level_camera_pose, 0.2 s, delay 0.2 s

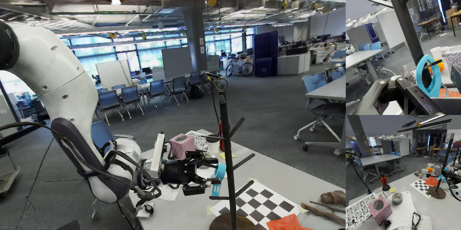R 79 326 425, 98 -3 -19, -17 33 -93, 64. Camera 609, -5 31 95, 99 16 0
R520582356598497481483533407064

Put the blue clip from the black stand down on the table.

R520582357598496481483532407063
